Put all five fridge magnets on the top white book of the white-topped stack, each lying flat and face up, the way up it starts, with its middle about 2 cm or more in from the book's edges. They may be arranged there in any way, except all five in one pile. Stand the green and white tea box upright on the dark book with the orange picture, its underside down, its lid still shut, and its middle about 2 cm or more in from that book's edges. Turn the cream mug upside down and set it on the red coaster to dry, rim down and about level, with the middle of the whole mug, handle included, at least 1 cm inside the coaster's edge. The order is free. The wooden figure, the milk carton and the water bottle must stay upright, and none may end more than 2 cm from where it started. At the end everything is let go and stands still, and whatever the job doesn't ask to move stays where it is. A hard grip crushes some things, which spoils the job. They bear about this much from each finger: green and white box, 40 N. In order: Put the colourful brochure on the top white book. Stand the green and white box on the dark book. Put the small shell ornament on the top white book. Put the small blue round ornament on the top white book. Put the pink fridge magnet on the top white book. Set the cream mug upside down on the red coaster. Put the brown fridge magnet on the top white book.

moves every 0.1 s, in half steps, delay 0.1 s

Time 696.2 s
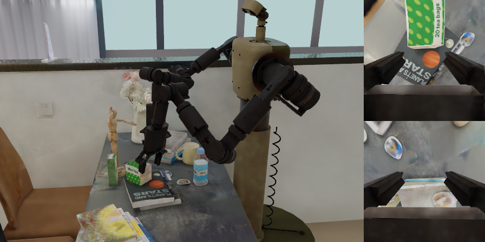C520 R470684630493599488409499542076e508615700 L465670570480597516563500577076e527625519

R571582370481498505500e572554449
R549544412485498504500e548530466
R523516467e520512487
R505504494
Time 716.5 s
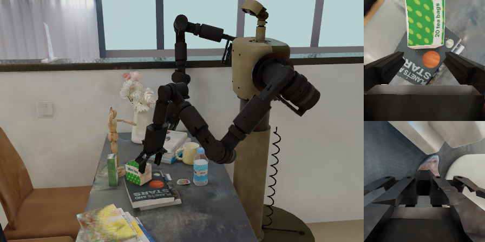C520 R475695717467594488408465483000e496545744 L465670570480597516563500577076e527625519

R508502506
R508500506
R508500506
R506500505
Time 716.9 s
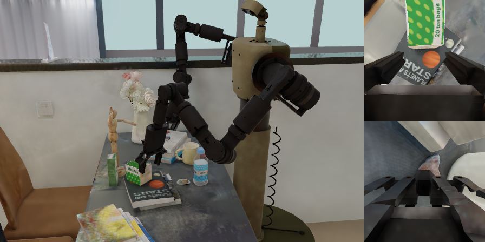C520 R476695718467594488408465483000e496546747 L465670570480597516563500577076e527625519

R506502505
R505502504e502506517
R505500504
R505500504
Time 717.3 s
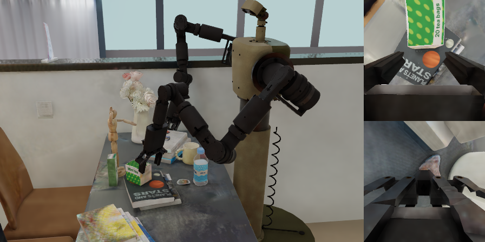C520 R477695719467594488408465483000e497547749 L465670570480597516563500577076e527625519

R506500502
R506500502
R505500504
R503500502
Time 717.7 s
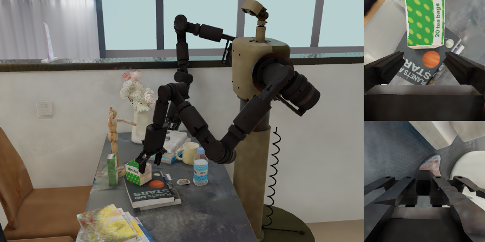C520 R478695719467594488408465483000e497547750 L465670570480597516563500577076e527625519

R503502502
R505500504
R505500504
R505500504
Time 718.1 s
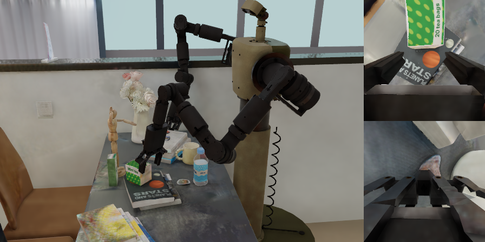C520 R479695720467594488408465483000e497547751 L465670570480597516563500577076e527625519

R505500504
hold
hold
Re502504511
